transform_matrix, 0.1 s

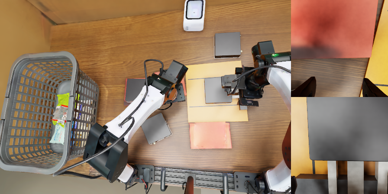R 338 -183 50, -9 28 -96, 100 1 -9, 100. L 318 72 68, 12 -4 -99, 16 -99 5, 50. Camera 145 -11 858, 21 24 -95, 4 -97 -24
right matrix: 0.012 0.996 -0.085 0.338 0.960 0.012 0.279 -0.183 0.279 -0.085 -0.956 0.050; gripper: 0.100
left matrix: 0.981 0.158 0.116 0.318 0.163 -0.986 -0.036 0.072 0.109 0.054 -0.993 0.068; gripper: 0.050

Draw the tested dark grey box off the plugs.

right matrix: -0.029 0.999 -0.017 0.352 0.946 0.033 0.321 -0.180 0.321 -0.007 -0.947 0.054
left matrix: 0.983 0.169 0.066 0.305 0.168 -0.986 0.010 0.085 0.067 0.002 -0.998 0.055
